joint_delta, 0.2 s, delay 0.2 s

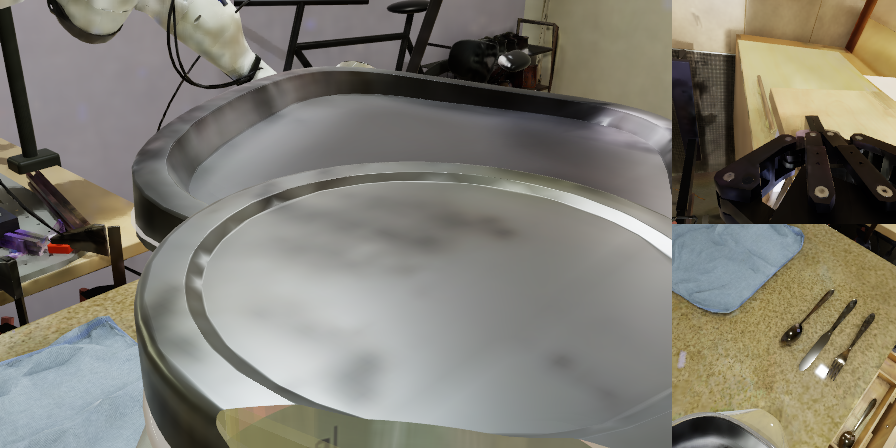R joints 102 81 -46 -74 32 123 143, 311 572 -80, 28 -35 -89, 96 19 22, 0. Camera 1087 -305 530, -62 66 -42, 73 68 0

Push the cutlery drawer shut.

R503576489535434373573499
